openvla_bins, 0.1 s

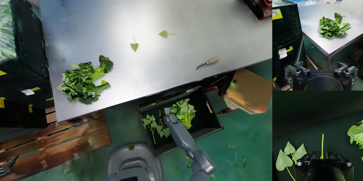R 246 252 1313, -5 10 99, 100 -5 5, 27. L -626 301 667, 24 -55 80, 94 34 -5, 101. Camera 899, 2 -28 -96

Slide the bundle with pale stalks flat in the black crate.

126 129 134 128 128 129 65 128 128 128 128 128 128 255
